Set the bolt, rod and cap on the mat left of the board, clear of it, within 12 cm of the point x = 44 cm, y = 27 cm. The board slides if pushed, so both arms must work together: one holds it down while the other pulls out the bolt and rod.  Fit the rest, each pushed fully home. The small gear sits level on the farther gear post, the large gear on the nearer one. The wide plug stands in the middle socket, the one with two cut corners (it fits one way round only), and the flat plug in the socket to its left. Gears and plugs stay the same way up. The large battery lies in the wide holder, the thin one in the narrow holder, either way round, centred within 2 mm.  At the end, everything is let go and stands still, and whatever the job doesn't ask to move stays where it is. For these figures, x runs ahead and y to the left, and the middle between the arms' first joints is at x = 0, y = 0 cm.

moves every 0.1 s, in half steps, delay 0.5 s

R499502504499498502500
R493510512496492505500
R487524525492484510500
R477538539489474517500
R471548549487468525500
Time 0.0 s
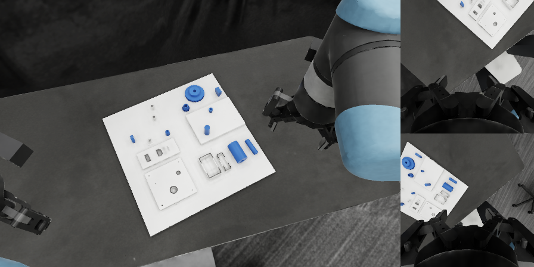C564 R545623307501600498590498457085 L426622271500600497591499458085

R466558558485462529500
R464568563486460533500
R460578568488456538500
R459584570490456543500
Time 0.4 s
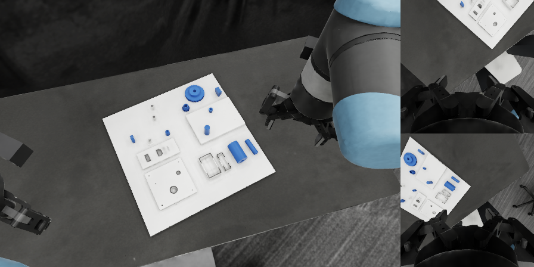C564 R543626311496600494594502465085 L426622271500600497591499458085

R459590570492458546500
R462592567495460547500
R464594563499464549500
R466594558502468548500
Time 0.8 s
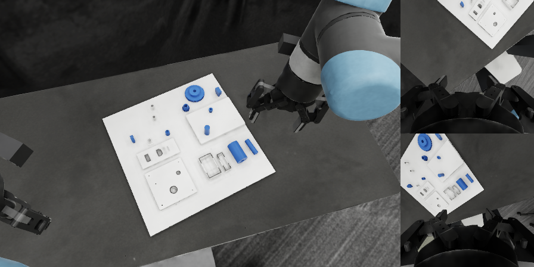C564 R536638322479596482597520489085 L426622271500600497591499458085

R468590552504474546500
R473584545506478541500
R477574539508482537500
R483562530506486530500
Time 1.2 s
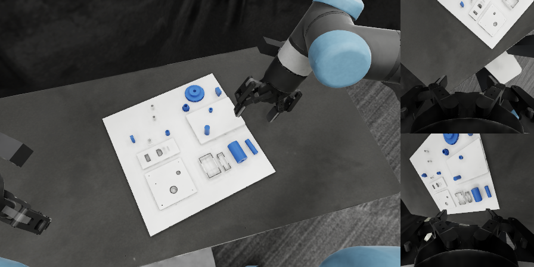C564 R528654335457586471587548513085 L426622271500600497591499458085

R486548520504490523500
R491530512501496513500
R496514505
R499504502
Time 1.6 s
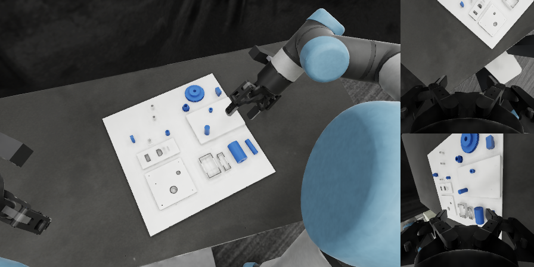C564 R523670344441573466568568527085 L426622271500600497591499458085

hold
hold
hold
hold
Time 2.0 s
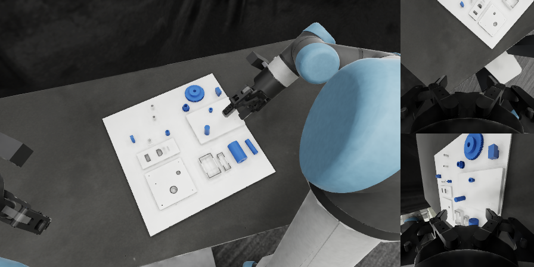C564 R521676347435567465559574531085 L426622271500600497591499458085

hold
R506506502500500500460
R511512504500500500460
R511512506500500500460
R509510505500502500460
R509510505502502501472
R509512505502502501485
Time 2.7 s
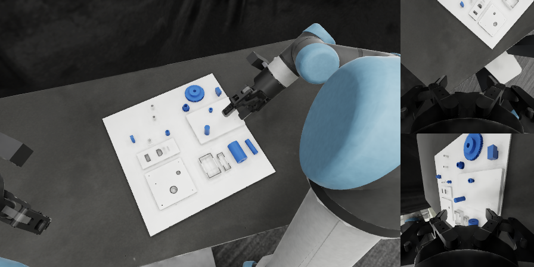C564 R521676347434567465559574531082 L426622271500600497591499458085

R509512505
R506508502
R506508502
R504508501
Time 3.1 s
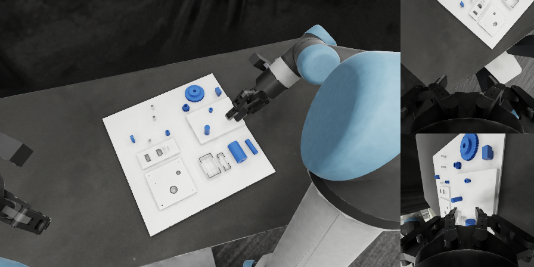C564 R523678348434567466559574531028 L426622271500600497591499458085

R504510501
R504510501
R504510501
R502508501
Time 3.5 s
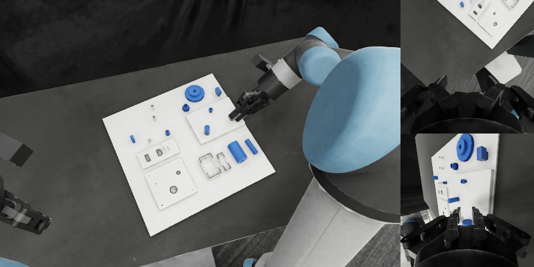C564 R524680349434567466559575531026 L426622271500600497591499458085

R502506501
R502506501
R503506499
R501506498
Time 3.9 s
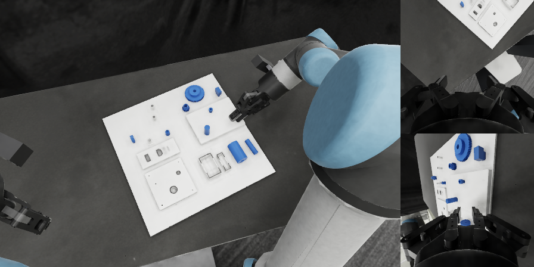C564 R525682349434567466559575531026 L426622271500600497591499458085

R501506498
R501508498
R501508498
R499508497
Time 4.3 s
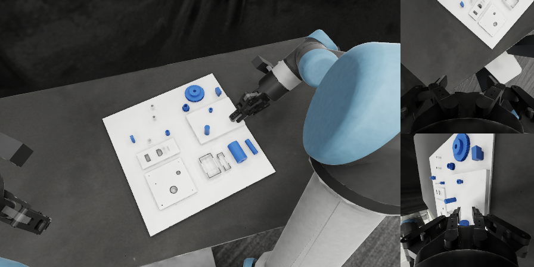C564 R525683349434567466559575531026 L426622271500600497591499458085

R499506497
R499506497
R499508497
R499508497
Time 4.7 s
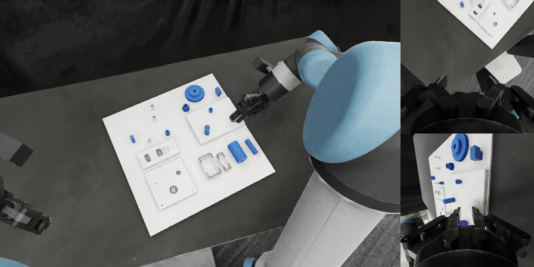C564 R525683349434567466559574531026 L426622271500600497591499458085

R500506496
R500502496
R500502496
hold
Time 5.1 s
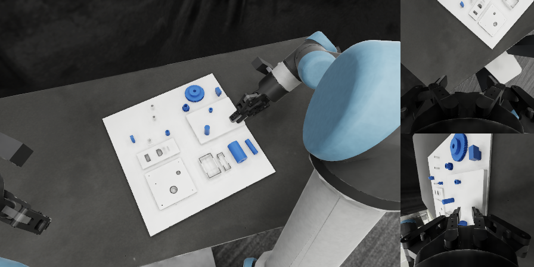C564 R525684349434567466559574531026 L426622271500600497591499458085

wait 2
L505502510
L518506539500498500500
L541514579500496500500
L567524619502494501500
L595538648502492501500
L619556668502490501500
L644576675502488501500
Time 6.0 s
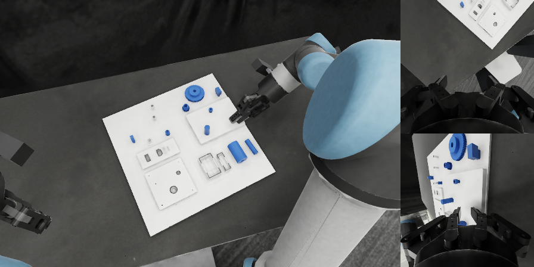C564 R525685349434567466559574531026 L427623273500600497591499458085

L666598670502488501500
L681616656502488501500
L686630637502490501500
L683636612502490501500
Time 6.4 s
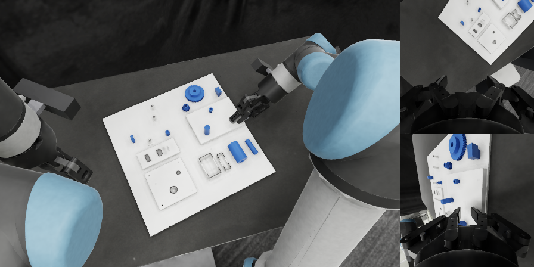C564 R525685349434567466559574531026 L442630298500600498593499463085

L667634585503492499500
L644622561501492498500
L611596541500494500500
L570562524
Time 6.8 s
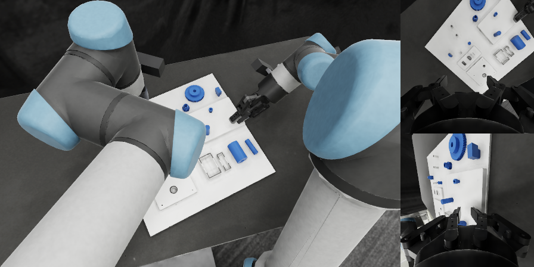C564 R525685349434567466559574531026 L474650328500600499595500470085

L531526509
L509506503
hold
hold
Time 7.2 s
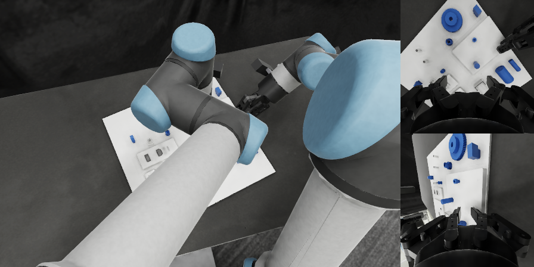C564 R525685349434567466559574531026 L501673340500600499597500475085

hold
hold
hold
hold
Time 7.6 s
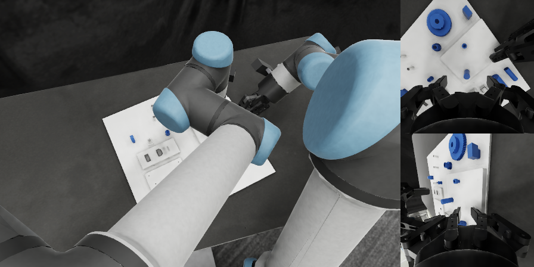C564 R525685349434567466559574531026 L505676341500600499597500475085

hold
L498514499
L497536497503498499500
L494546493
L495532496
L497512497
L496504499
L497502497
L497502497
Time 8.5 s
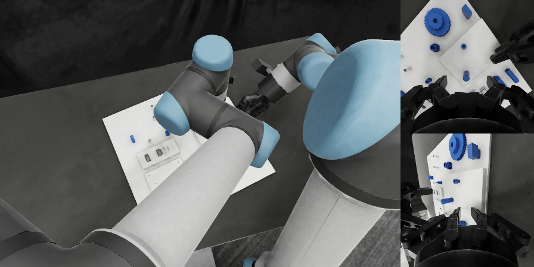C564 R525685349434567466559574531026 L505681341500600501597500476085

L497502497
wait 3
L498500499500502500460
L497498501500502500460
L499498502500500500460
L500498500500500500460
L502498501500500500460
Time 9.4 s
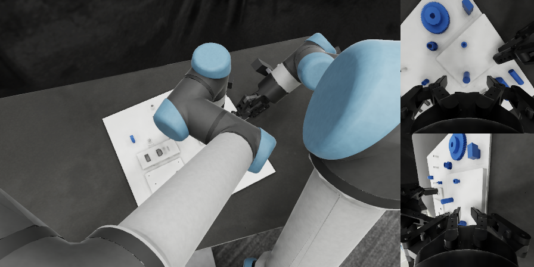C564 R525685349434567466559574531026 L504682341500600500597500476085

L502498501500500500460
L501498503500500500472
L502500501500500500485
L502500501500500500485
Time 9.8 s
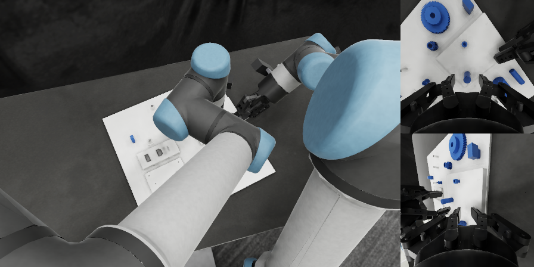C564 R525685349434567466559574531026 L504682341500600500597500476043

L500500500500500500485
hold
L500498500
hold
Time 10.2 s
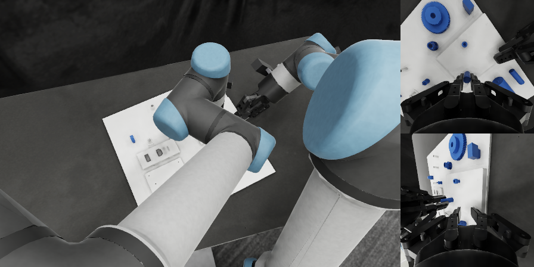C564 R525685349434567466559574531026 L504682341500600500597500475015

L500496500
L500494500
L500490500
L500480500
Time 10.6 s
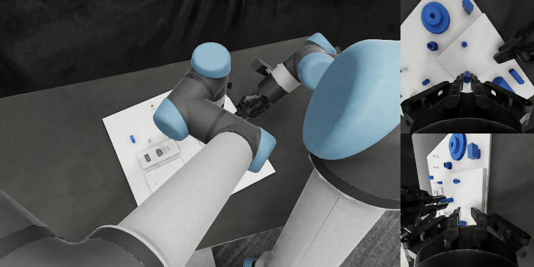C564 R525685349434567466559574531026 L504682341500600500597500475015

L500470500
L501464503
L501464503
L500464500
L500470500
L500482500
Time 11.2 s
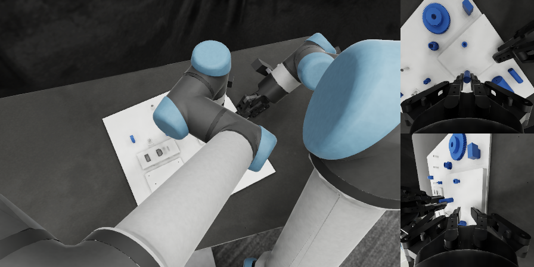C564 R525685349434567466559574531026 L504679341500600500597500475015

L500494500
L500498500
hold
hold
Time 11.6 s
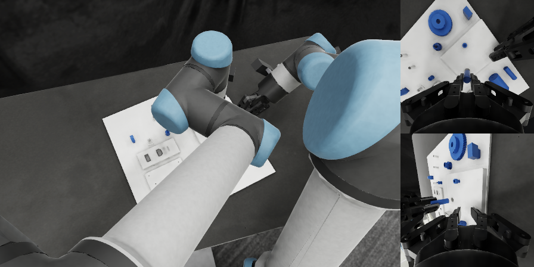C564 R525685349434567466559574531026 L504674341500600500597500475015

L478498496500496500490
L421500484500482500490
L345504464500466500490
L281508434500450500490
L248514403500440500490
L243520369500434500490
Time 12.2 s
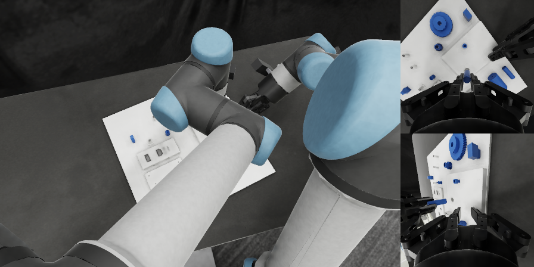C564 R525685349434567466559574531026 L504673341500600500597500476015

L264526349501436498490
L303526346503442499490
L356524366502454501490
L414518409500470500490
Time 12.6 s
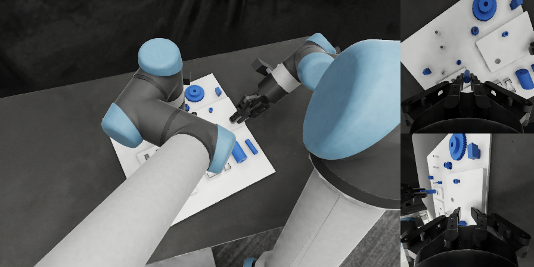C564 R525685349434567466559574531026 L469674330500600500600500504015

L462510458500486500490
L491504490
hold
hold
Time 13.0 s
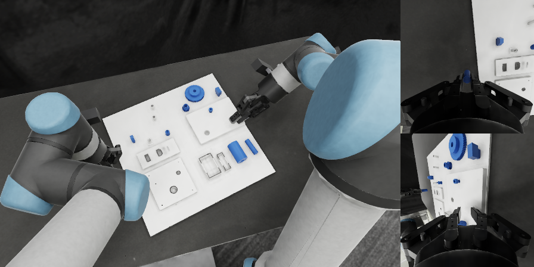C564 R525685349434567466559574531026 L431679303500600501592500540015

hold
hold
L501502498
L501508498
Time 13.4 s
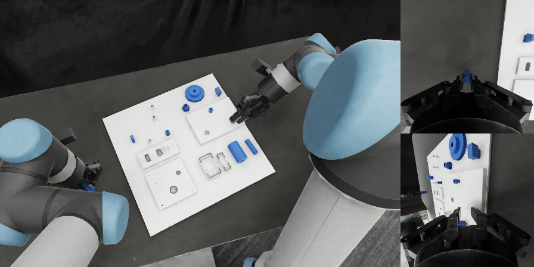C564 R525685349434567466559574531026 L426680298500600501589500546015

L501514498
L500514500
L500514500
L500514500
L501512498
L501508498
L501506498
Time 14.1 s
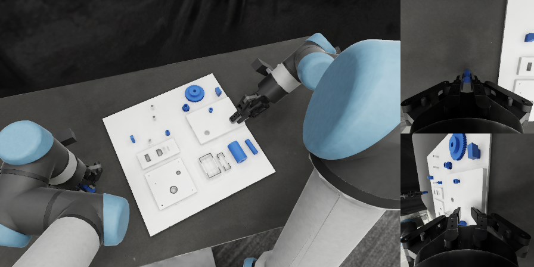C564 R525685349434567466559574531026 L426682298500600501589500546015

L500504500
L500504500498502499514
hold
L500502500500502500512
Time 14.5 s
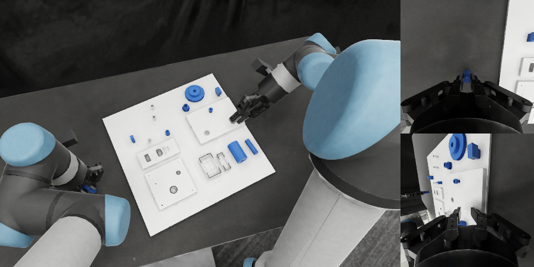C564 R525685349434567466559574531026 L426683298500600501589499546015

hold
hold
hold
L500488500
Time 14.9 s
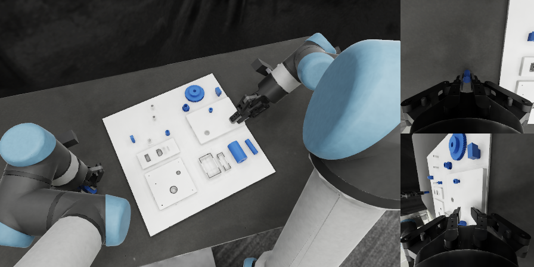C564 R525685349434567466559574531026 L426684298500600501589500545023

L500476500
L500466500
L499470502
L499482502
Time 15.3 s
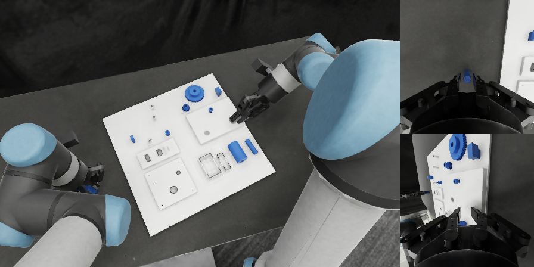C564 R525685349434567466559574531026 L426684298500600501589500545027

L499492502
hold
hold
hold
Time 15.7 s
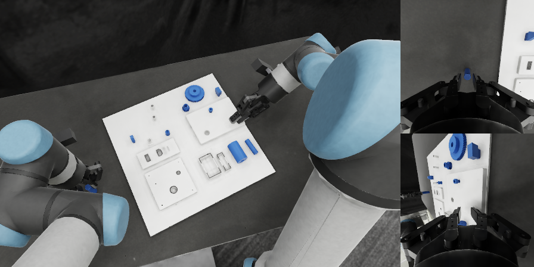C564 R525685349434567466559574531026 L426679297500600501589500545027

hold
L508496514
L528492545
L561488589
L596486627
L631488653
L663494665
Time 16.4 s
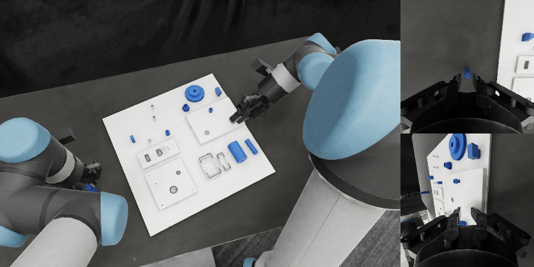C564 R525685349434567466559574531026 L426678298500600501589500545027

L690502662
L707510649
L713518628497498501500
L705524603
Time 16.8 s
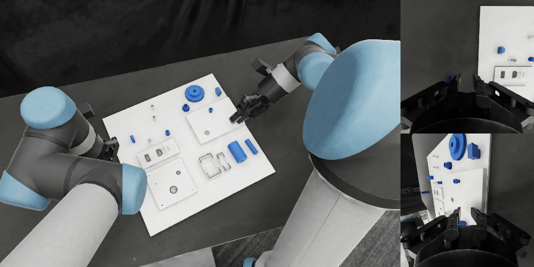C564 R525685349434567466559574531026 L442675319500600502589499545027

L681528575
L644526549
L590522527
L541514511
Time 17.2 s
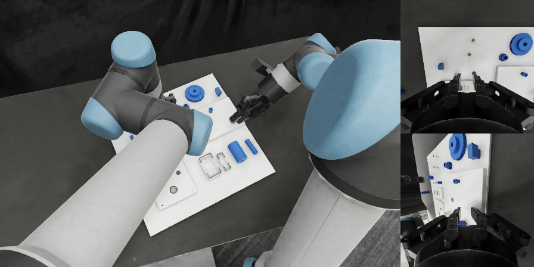C564 R525685349434567466559574531026 L478675347500600501589499545027

L510510502
L501506498
L501506498
L501506498
